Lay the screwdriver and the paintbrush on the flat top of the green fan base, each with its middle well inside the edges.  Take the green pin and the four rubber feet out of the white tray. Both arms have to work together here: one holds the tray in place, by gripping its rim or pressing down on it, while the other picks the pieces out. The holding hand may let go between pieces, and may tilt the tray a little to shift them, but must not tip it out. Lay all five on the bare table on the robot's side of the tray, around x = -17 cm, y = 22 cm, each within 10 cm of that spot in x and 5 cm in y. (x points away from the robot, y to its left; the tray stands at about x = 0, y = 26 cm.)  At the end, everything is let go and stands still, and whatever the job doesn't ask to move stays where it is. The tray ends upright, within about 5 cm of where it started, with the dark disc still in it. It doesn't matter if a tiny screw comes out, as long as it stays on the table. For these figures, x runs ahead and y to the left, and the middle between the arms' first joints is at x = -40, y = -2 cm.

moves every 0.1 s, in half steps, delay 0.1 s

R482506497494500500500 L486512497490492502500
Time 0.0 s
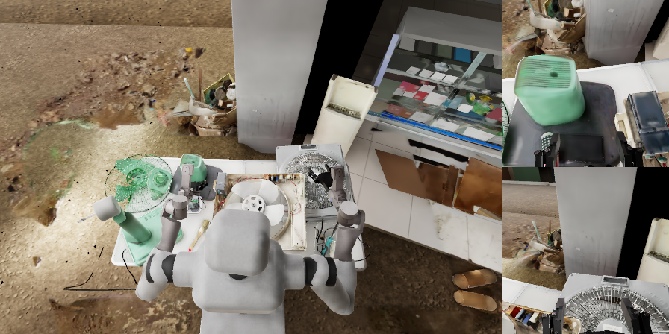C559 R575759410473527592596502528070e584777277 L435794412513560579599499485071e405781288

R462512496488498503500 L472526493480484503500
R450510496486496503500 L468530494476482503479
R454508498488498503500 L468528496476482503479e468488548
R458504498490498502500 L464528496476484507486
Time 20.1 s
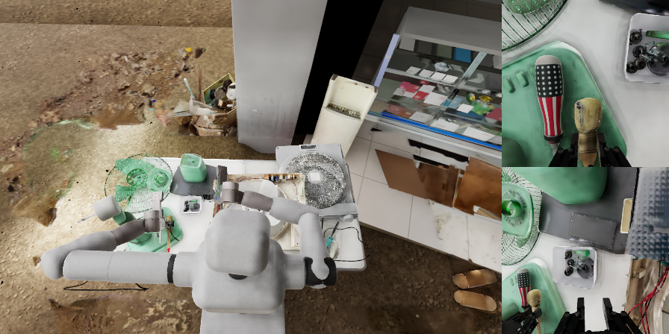C559 R446802386451583525587550505023e555756349 L400823363500596528599496515023e362709295

R474534501e478496503 L502502502500498500509
R474534499 L500502498500500500507
R482520501500500500500
R488520501
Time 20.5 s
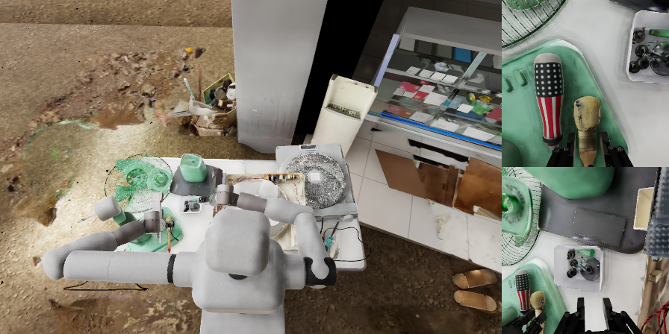C559 R441808386451583524586550504023e550756350 L400824363500596528599495516031e362710295

R490522502
R490522500
R492518500
R492518500
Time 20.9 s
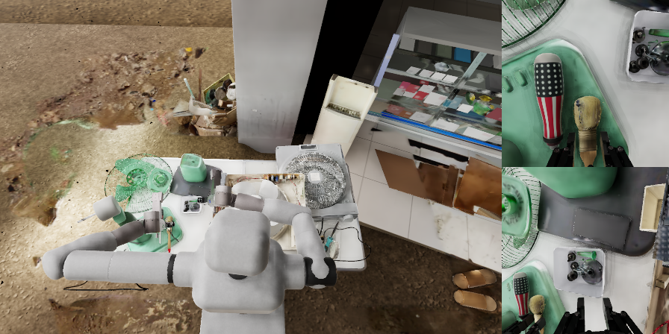C559 R439811387450583525586550504023e548757349 L400824362500596528599495515031e362710295

R494518500
R494518498
R494514498
R496510498
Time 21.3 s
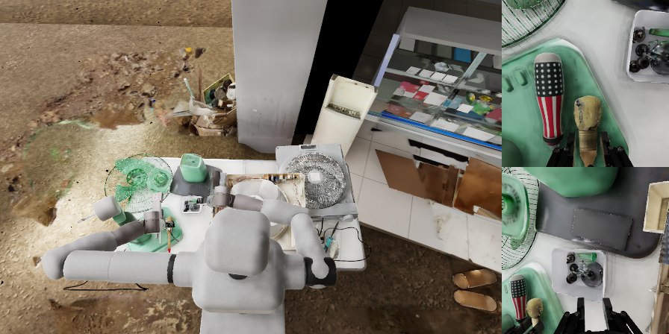C559 R438813387450583525586550504023e547757349 L400824362500596528599495515031e362710295

R498506498
R500504498
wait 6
R494528502500502500500 L500470496
R486558505 L500440490
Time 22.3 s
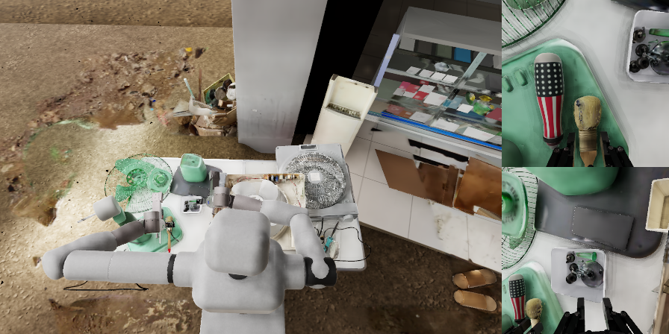C559 R437815387450583525586550504023e546758348 L400823362501596528599495516031e362709295

R486562501 L498438494
R494540500 L513470527504504504500
R498524502498502500500 L531496555506506504500
R500520502 L543506560506506500500
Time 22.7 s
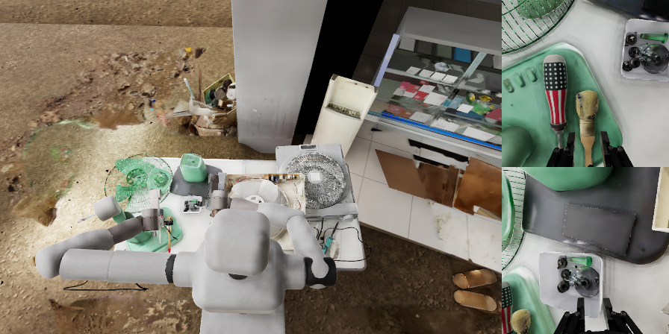C559 R435824388451583525586550503023e542760347 L401815363499596529599497515031e363704294

R500512500500500500495 L541506562506506500495
R500504498500500500495 L539506566506508502495
R498500498500500500495 L539506562506506502495
R498500500500500500495 L539506562506506502495
